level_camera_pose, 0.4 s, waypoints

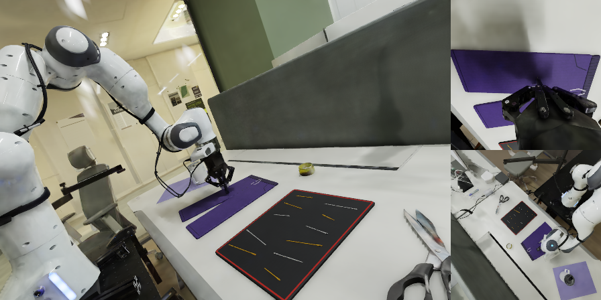R -126 333 871, 1 100 -2, 95 0 30, 1. Camera 353, -8 20 98, 93 37 0
R468583468501600498595500530001

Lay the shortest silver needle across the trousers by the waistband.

R469584469500600500596500529000
